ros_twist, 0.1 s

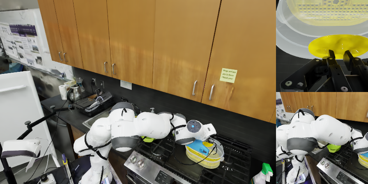R 647 -316 397, 70 11 -71, -19 98 -4, 23. Camera -210 -722 1145, 52 74 -42, 82 -58 0

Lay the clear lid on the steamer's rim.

twist: {linear: {x: 0.000, y: 0.000, z: 0.000}, angular: {x: 0.00, y: 0.00, z: 0.00}}
gripper: {position: 0.000}
